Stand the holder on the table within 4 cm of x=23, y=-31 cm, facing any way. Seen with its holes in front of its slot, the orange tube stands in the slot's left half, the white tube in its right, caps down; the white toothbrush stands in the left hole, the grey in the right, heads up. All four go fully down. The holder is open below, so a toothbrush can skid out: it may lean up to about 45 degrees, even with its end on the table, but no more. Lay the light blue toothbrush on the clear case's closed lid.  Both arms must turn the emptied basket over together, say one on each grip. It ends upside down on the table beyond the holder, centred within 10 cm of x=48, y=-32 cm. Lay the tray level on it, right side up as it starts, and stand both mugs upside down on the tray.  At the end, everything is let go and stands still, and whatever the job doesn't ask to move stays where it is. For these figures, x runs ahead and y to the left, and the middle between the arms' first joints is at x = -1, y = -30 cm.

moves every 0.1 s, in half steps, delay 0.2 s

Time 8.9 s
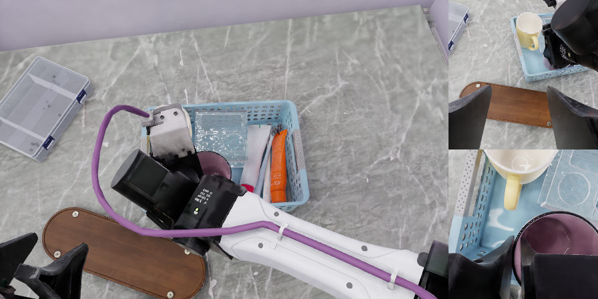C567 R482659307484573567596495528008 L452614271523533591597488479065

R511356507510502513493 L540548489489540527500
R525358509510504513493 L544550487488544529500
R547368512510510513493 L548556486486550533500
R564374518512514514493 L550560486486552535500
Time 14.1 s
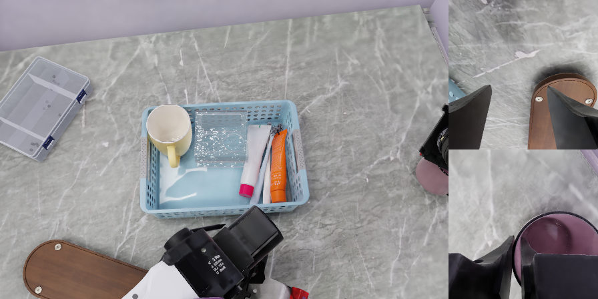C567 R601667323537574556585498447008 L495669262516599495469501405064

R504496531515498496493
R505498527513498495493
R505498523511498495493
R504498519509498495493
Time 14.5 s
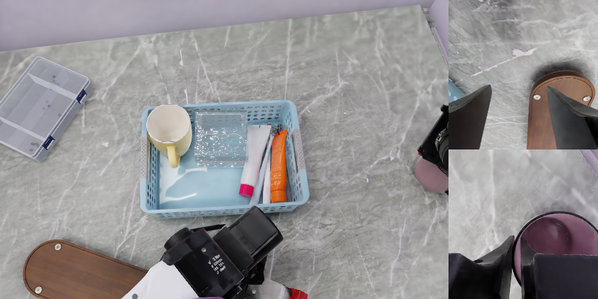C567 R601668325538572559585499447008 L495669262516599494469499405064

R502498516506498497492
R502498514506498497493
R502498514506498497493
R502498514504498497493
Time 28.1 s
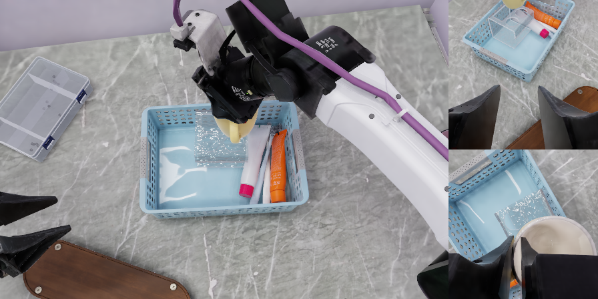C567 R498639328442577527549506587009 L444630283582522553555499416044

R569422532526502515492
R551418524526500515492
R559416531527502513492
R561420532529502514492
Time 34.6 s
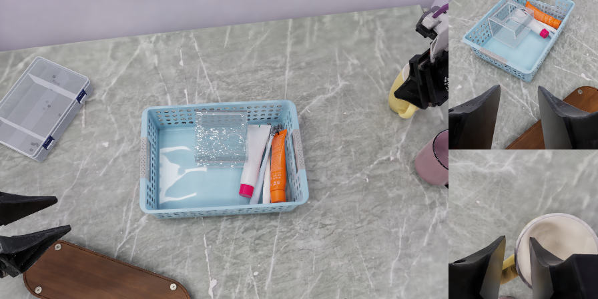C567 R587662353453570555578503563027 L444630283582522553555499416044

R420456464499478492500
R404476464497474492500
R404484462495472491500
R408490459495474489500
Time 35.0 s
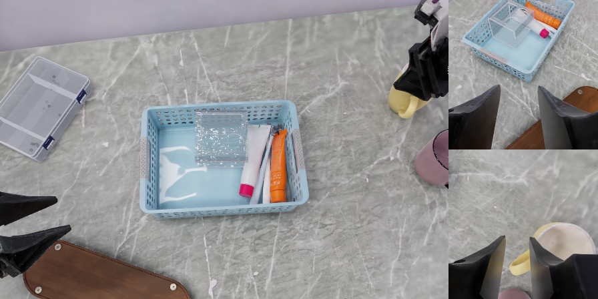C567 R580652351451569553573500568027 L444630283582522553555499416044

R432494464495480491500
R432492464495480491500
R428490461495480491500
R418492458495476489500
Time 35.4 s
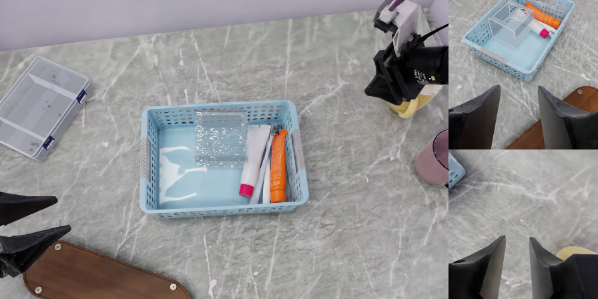C567 R566652348447572545564499577027 L444630283582522553555499416044

R428488463497480492500
R428486463499478492540
R430484465499480492540
R420484464499476490531
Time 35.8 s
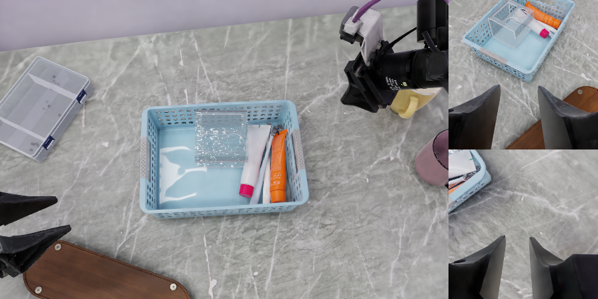C567 R554653344444574537555499584033 L444630283582522553555499416044

R431482470499480492500
R429480471499480492500
R430478477501480492500
R420482476501478490500
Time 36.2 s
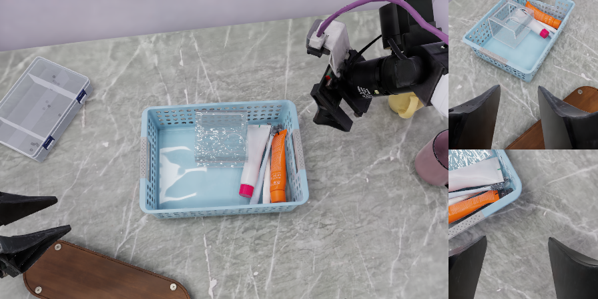C567 R543654339443576530545499589069 L444630283582522553555499416044

R430490477499480492500
R428500475495478489500
R430508475493478489500
R421510474493476487500
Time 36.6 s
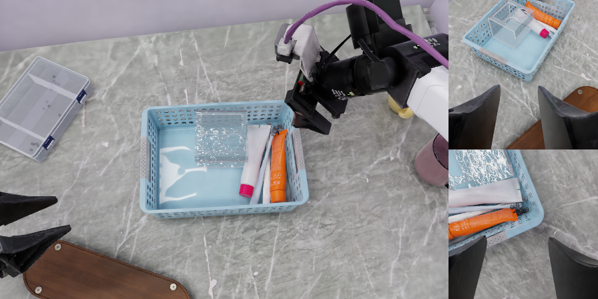C567 R531650335441577525536496593069 L444630283582522553555499416044

R433508474493480489500
R429506469493480489500
R431504470493480489500
R425504471495478489500
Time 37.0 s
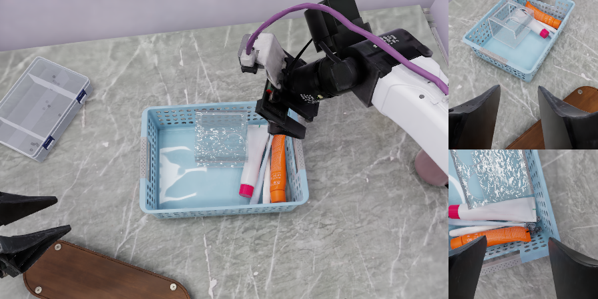C567 R520651332441579518525497597069 L444630283582522553555499416044

R433506472495480489500
R443508471493482489500
R455508476493484489500
R460506481495486489500
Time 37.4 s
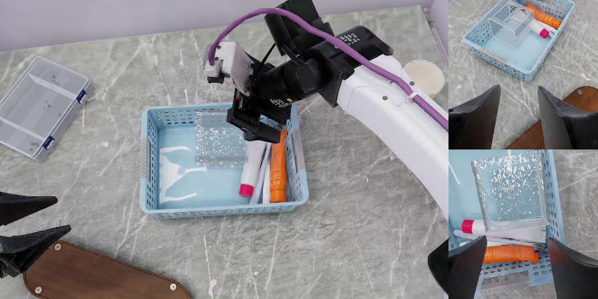C567 R508651329442581511515497599069 L444630283582522553555499416044

R464506478495488491500
R471508476495488491500
R476506479495490491500
R478504485497492492500
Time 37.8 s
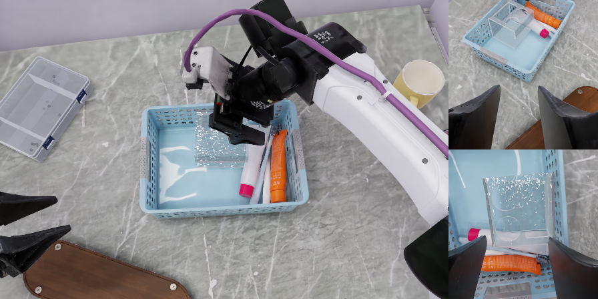C567 R502651327443582507509498600069 L444630283582522553555499416044

R480506485497492492500
R480506483497492492500
R480508483497492494500
R484506486497492494500
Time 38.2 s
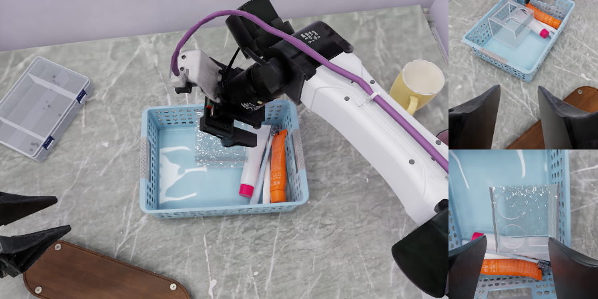C567 R499651326444583505506498600069 L444630283582522553555499416044

R490506487497494494500
R493506489497496494500
R497506490497496496500
R495506489498496496500
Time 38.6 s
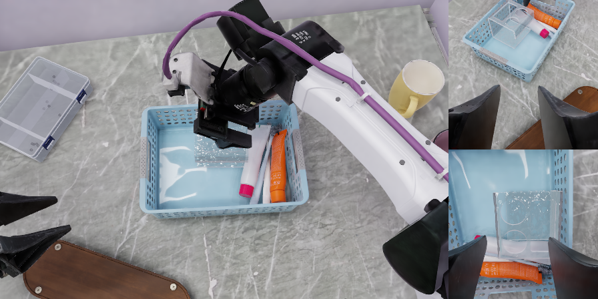C567 R497651326444583503504499600069 L444630283582522553555499416044

R495504489498496496500
R495504491
R497504494
R500504498
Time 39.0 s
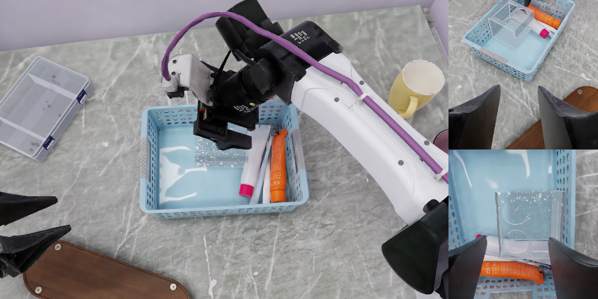C567 R496652325445583502503499600069 L444630283582522553555499416044

hold
hold
hold
hold
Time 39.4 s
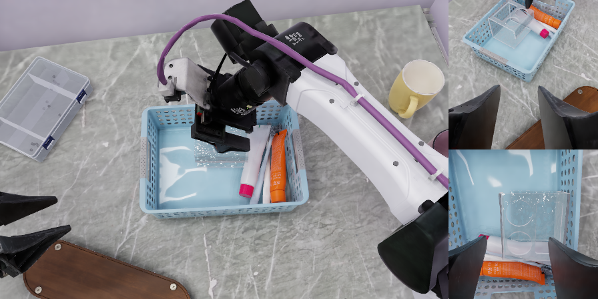C567 R496652324446584501502500600069 L444630283582522553555499416044

hold
R500524502
R498548502
R498572502
R496578502
R493566507505500505500
R488558513509500507500
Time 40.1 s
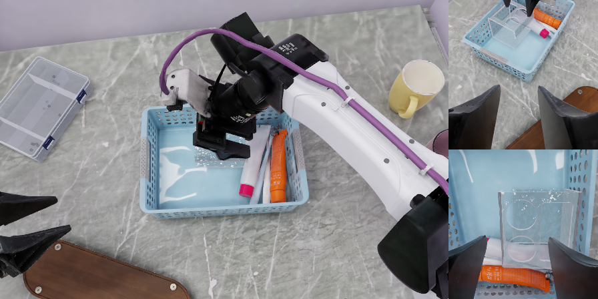C567 R497661323448585499502503600069 L444630283582522553555499416044

R488536513509500507500
R491518511507500507500
R491502509507500505500
R493502505505500505500
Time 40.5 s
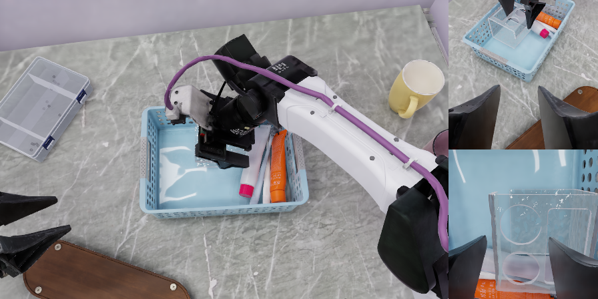C567 R497669323448585499502502600069 L444630283582522553555499416044

R496502502
hold
hold
R498496498
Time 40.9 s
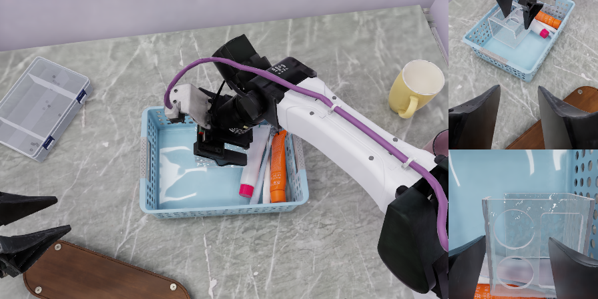C567 R496670324447585501502500600069 L444630283582522553555499416044

R498492500
R498488500
R498486500502500502460
R498486500502500502460
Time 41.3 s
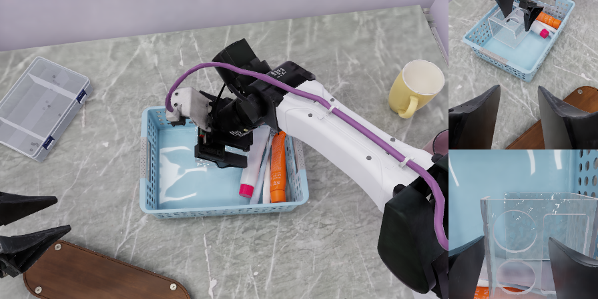C567 R496672324447585501502501600069 L444630283582522553555499416044

R498486500502500502460
R498486502502500502460
R498486502502500502460
R498486502502500502460
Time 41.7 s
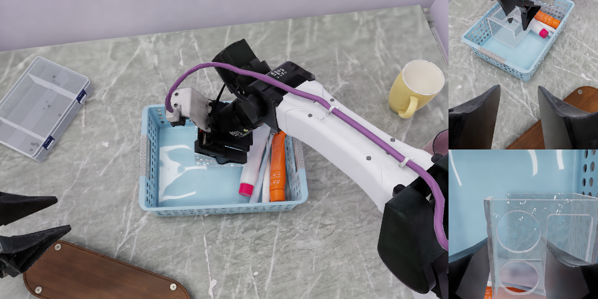C567 R496672324447585500502501600051 L444630283582522553555499416044

R486480496
R475474489
R467458486
R463440486
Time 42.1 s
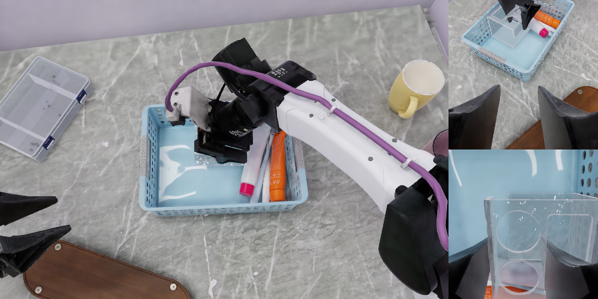C567 R496671324446584501502500600051 L444630283582522553555499416044

R473406493
R484388498
R497382496498504498490
R503388488496504498490
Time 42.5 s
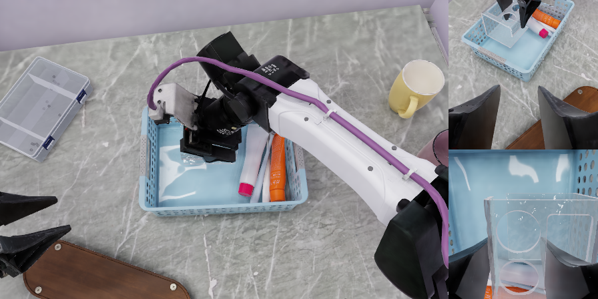C567 R490661322444583502500498600051 L444630283582522553555499416044

R498408469496504498490
R492432453496502500490
R476450431494502499490
R466434417500500504490
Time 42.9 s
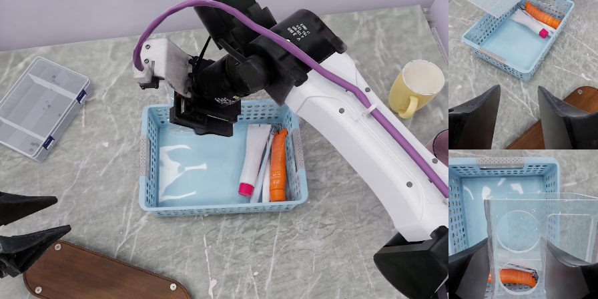C567 R487636322438578509501490599051 L444630283582522553555499416044

R470424414501500506490
R480424413502498504490
R493448427
R509486429491500489490
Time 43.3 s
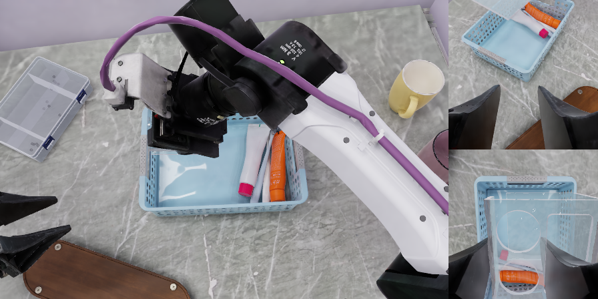C567 R482626309436577507498489599051 L444630283582522553555499416044

R515510425486498480490
R522522416483494476490
R522522436485496478490
R526526435488496482490
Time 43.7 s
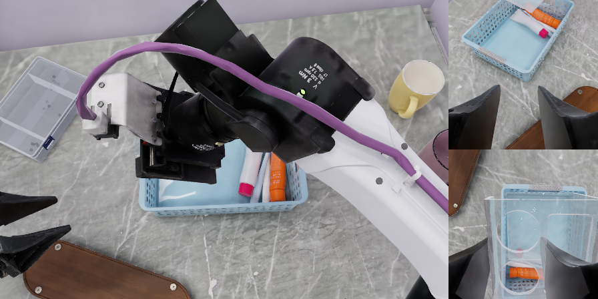C567 R481618297437577504495490599051 L444630283582522553555499416044

R532530433492496487490
R535532428493494489490
R524534434498492498490
R512542447502492502490
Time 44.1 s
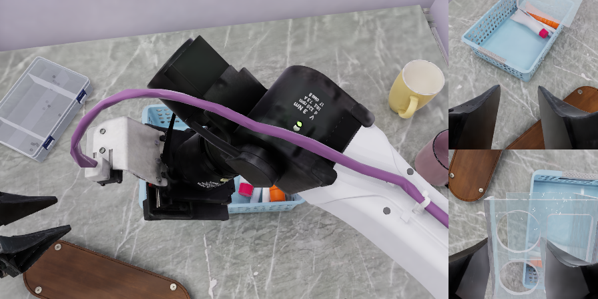C567 R487622285445583496489498599051 L444630283582522553555499416044

R509554463502494502490
R505568478502494502490
R501578490502494502490
R505588493502494502490
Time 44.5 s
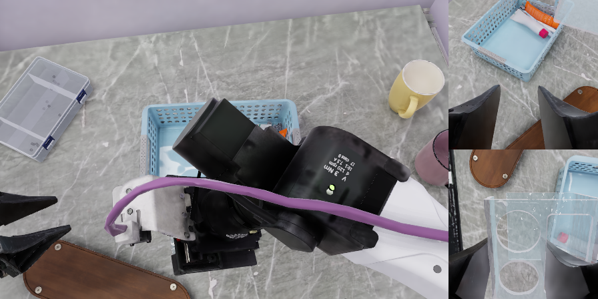C567 R493627273447584492484500599051 L444630283582522553555499416044

R507590493502492504490
R507590495503490506490
R504586497503490506490
R494562503503492508490
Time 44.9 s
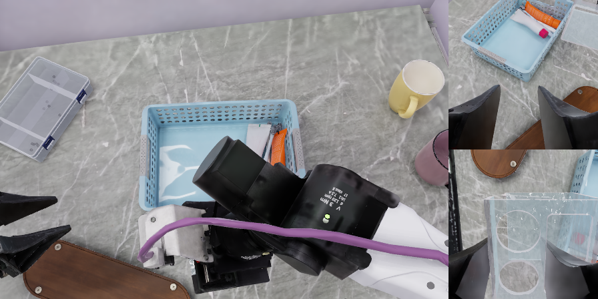C567 R498641269449586490482501598051 L444630283582522553555499416044

R494562503501492508490
R496568503501492508490
R504576498499492506490
R500560500500492504490
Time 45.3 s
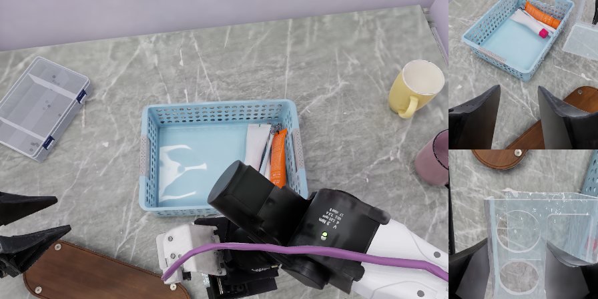C567 R501651267449585489479500598051 L444630283582522553555499416044

R491550505499494506490
R485542508499496508490
R489548509499496506490
R493544505
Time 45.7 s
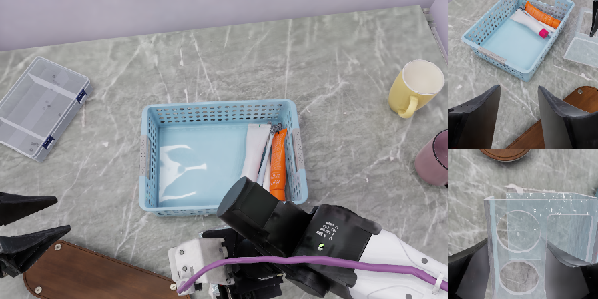C567 R503659266449585488476499597051 L444630283582522553555499416044

R491540505
R489536507
R491538507
R491540505
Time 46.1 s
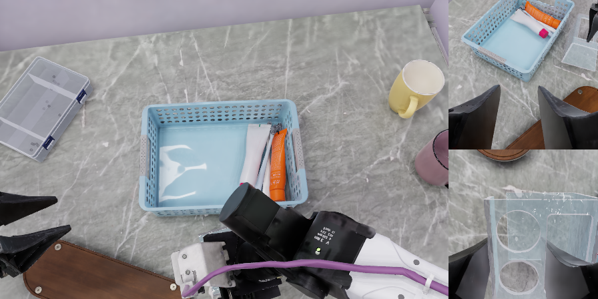C567 R503663266448585489475498597051 L444630283582522553555499416044

R494542503494498499490
R496546503492498497490
R496542503492498497490
R496540502492498497490
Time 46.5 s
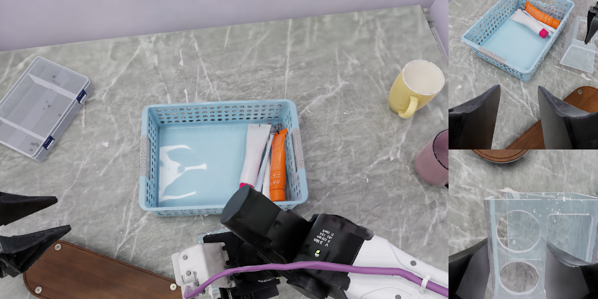C567 R503665266447584490475496597051 L444630283582522553555499416044

R498538502493500495490
R498536502493500495490
R498534502493500495490
R500534502493500495490
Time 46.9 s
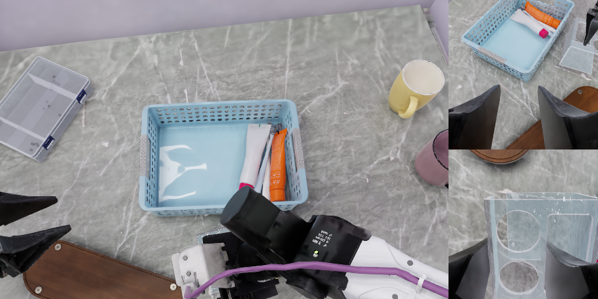C567 R502666266446584490475496597051 L444630283582522553555499416044

R500532500493500495490
R502520500494500497490
R502508500
hold
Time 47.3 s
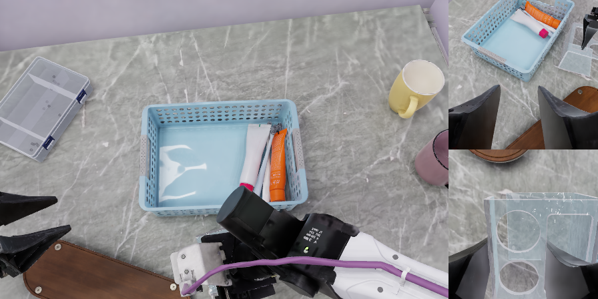C567 R502670266448584488475499597051 L444630283582522553555499416044

hold
hold
hold
hold
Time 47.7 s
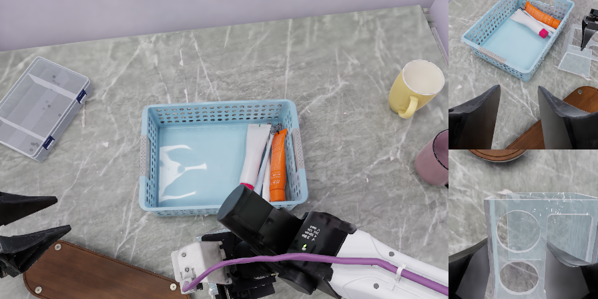C567 R502670266448584487475500597051 L444630283582522553555499416044

R500498500500500500514
R500498500500500498513
R500498500500500500513
hold
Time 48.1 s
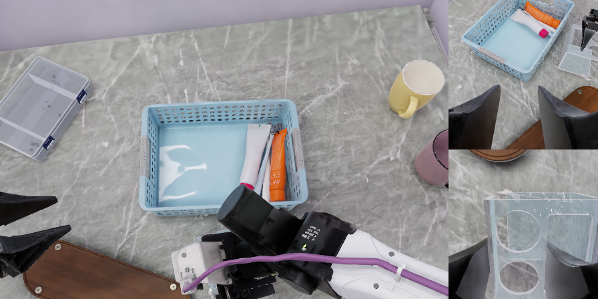C567 R502670266448584487475500597057 L444630283582522553555499416044

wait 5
R500464500
R502432500
R500400502
R500380502
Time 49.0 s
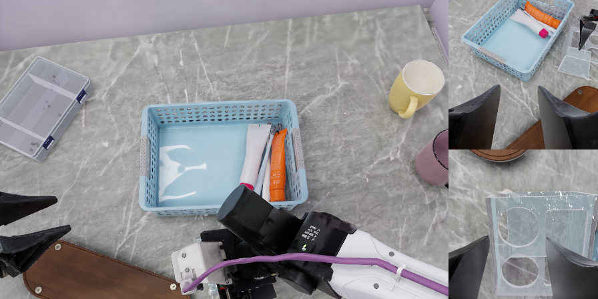C567 R502670266448584486475500597063 L444630283582522553555499416044

R507396509498512498500
R518426514493520493500
R527464527487536488500
R529486540486548486500
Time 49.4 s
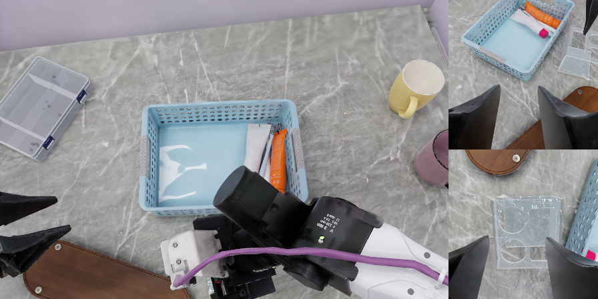C567 R500653268444582489476497597063 L444630283582522553555499416044

R526496550488556486500
R521498557490560487500
R517500562490562487500
R514504568490562487500
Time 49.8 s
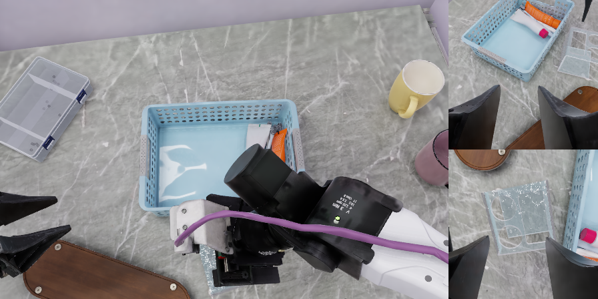C567 R503650273445583494494503600063 L444630283582522553555499416044

R514506570490564487480
R514506568491564489480
R516504568491564489485
R514502568491564489500
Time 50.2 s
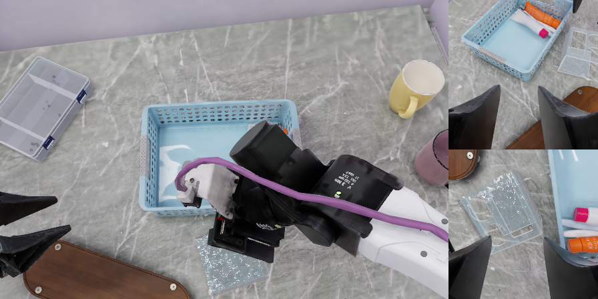C567 R505650282448586504521509597051 L444630283582522553555499416044

R513500572493564489500
R516502570491566489500
R518506567491566489500
R520506567492566487500
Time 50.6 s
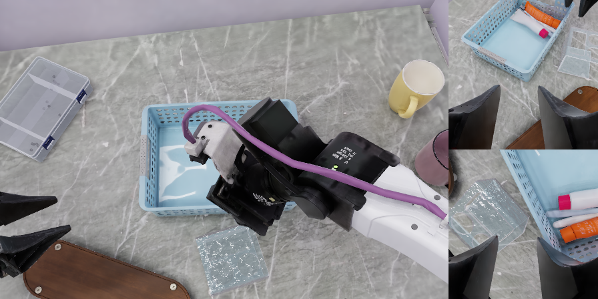C567 R507650291453587513547512588044 L444630283582522553555499416044

R520506567492566487500
R520506567492566487500
R522506567492566487500
R526506566490566487500
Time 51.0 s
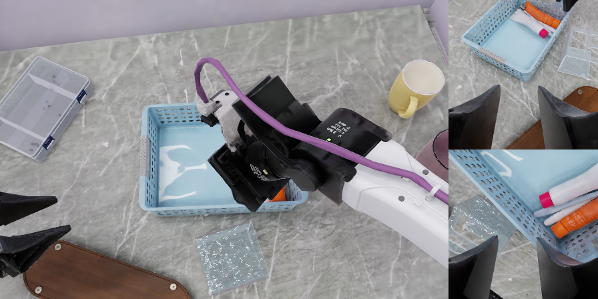C567 R508651300460589521569515571044 L444630283582522553555499416044

R527506564490566487500
R527508564490566487500
R529508560490566485500
R529510560490566485500
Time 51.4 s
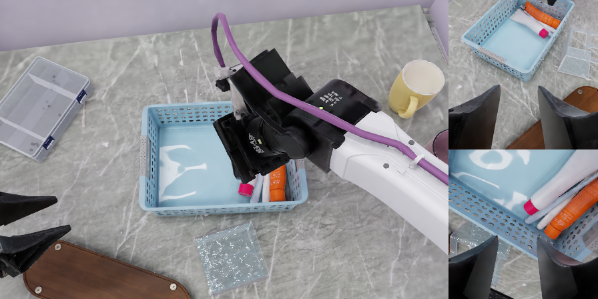C567 R509651309468591526586516549044 L444630283582522553555499416044

R531510558490566485500
R533510558490566483500
R531510540492550485500
R530510536492548483500
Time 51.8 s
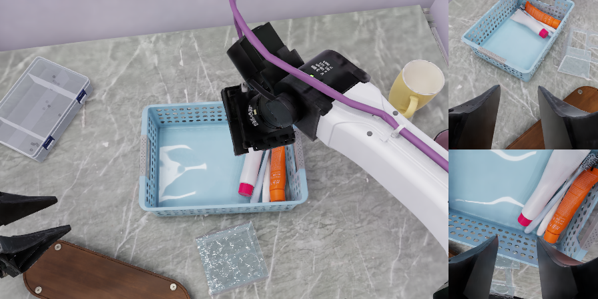C567 R511651318478593528596516523044 L444630283582522553555499416044

R531510528492544483500
R528506534494544485500
R529510526496534485500
R532512520496532485500
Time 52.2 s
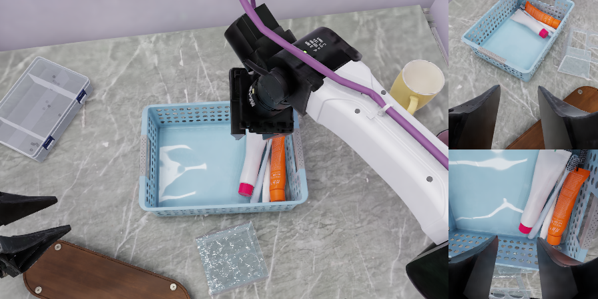C567 R512651324485595528599515503044 L444630283582522553555499416044

R530512518496528485500
R526508521498528486500
R525510523498528486500
R527512523496528483500
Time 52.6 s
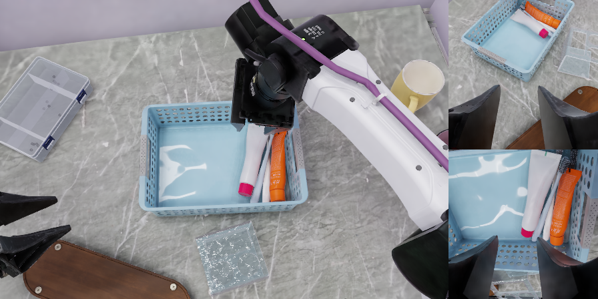C567 R513651326489596527599514491044 L444630283582522553555499416044

R528512519496526483500
R529512514498522484500
R530514504498516484500
R528510501498512486500
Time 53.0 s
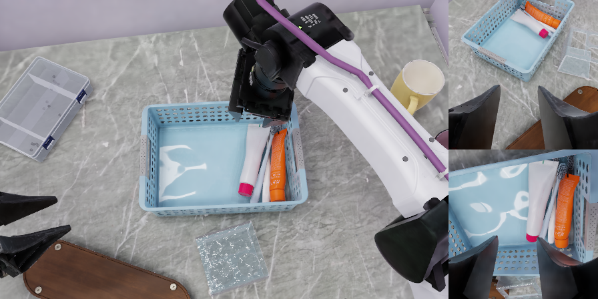C567 R513651330492596527598513482044 L444630283582522553555499416044

R524510503500510486500
R524508505502508486500
R521508507501508488500
R519508506501508488500
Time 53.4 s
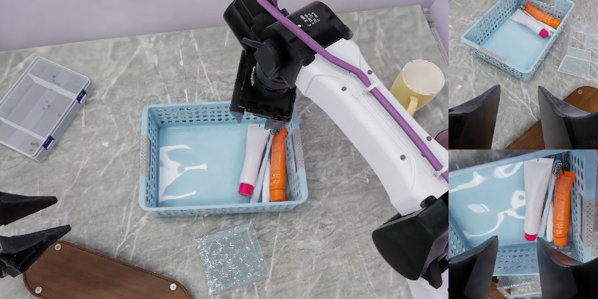C567 R514651329494597525597511480044 L444630283582522553555499416044

R513506506501506492500
R510506503501504494500
R504502500
hold
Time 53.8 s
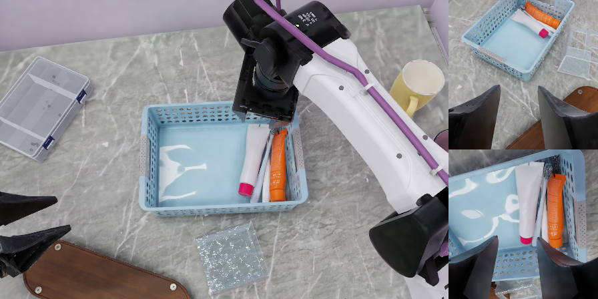C567 R516652330499597526597507477044 L444630283582522553555499416044

hold
hold
hold
R496528498494502499500
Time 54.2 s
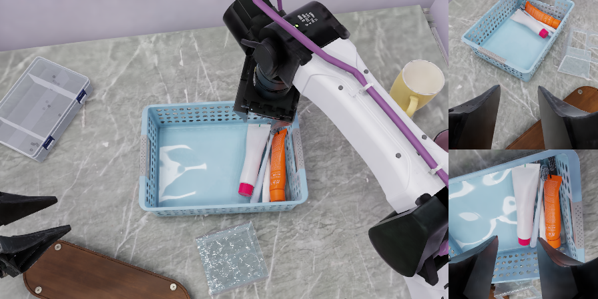C567 R517653330501597526597506476044 L444630283582522553555499416044

R495556495488504497500
R495584493485508494500
R493604491481508492500
R493606489483508494500
R493596495488506497500
R492586497496504502500
